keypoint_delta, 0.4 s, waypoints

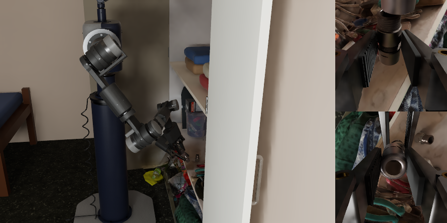R 77 855 1695, 34 88 34, 63 -48 61, 25. L 102 912 1727, 77 34 -53, -63 48 -61, 25. Camera 977, 0 34 94, 100 0 0

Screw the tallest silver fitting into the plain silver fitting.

R507498501512491512490507490 L500500500511491511489509489
